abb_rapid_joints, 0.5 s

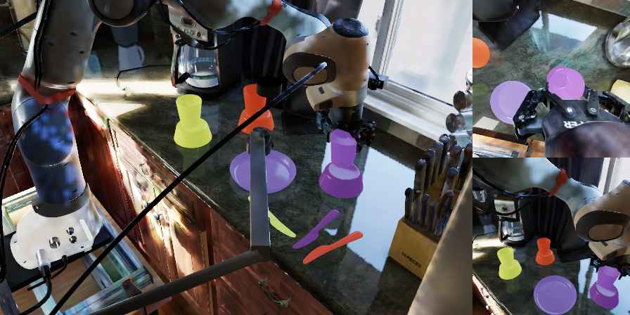R joints -12 26 -24 -98 29 130 114, 613 -352 129, 26 6 -96, 26 -97 1, 76. Camera -147 -859 746, 50 62 -60, 78 -62 0
MoveAbsJ [-11.7,25.9,-24.2,-98.2,28.8,130.4,114.4], vmax, fine, tool0;
g_MoveTo 76.3;

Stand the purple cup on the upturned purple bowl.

MoveAbsJ [-12.3,28.0,-24.3,-95.9,28.8,129.7,114.5], vmax, fine, tool0;
g_MoveTo 36.2;
